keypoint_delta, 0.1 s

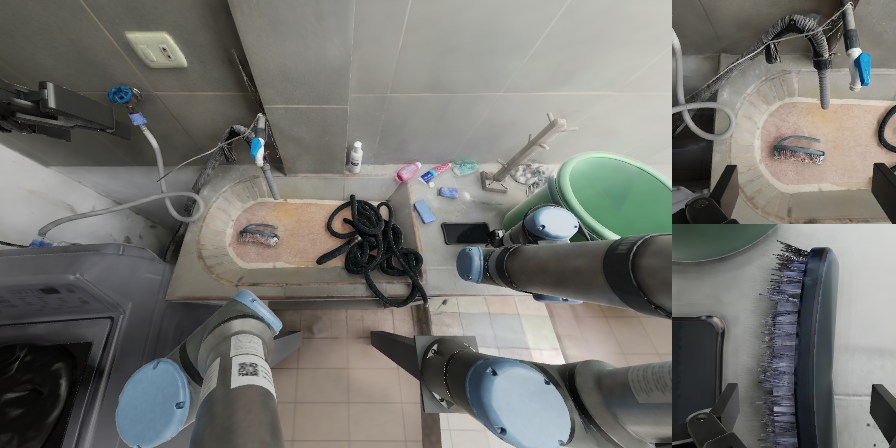R 530 695 184, 26 97 0, 2 0 -100, 87. L -357 233 255, 2 89 46, 100 -3 1, 87. Camera 750, 0 91 41, 100 0 0

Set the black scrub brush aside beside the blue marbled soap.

R502513501500500500500501500
